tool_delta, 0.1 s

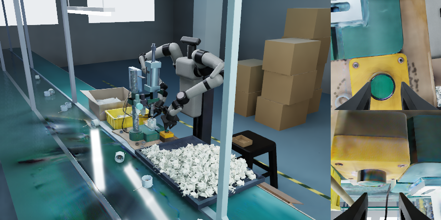R -102 739 1881, -53 76 -38, 58 0 -82, 30. L 14 738 1693, -17 91 37, 90 -1 43, 29. Camera 823, 0 34 94, 100 0 0

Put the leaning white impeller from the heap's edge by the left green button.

R487521477494495492524 L487506471498493507520
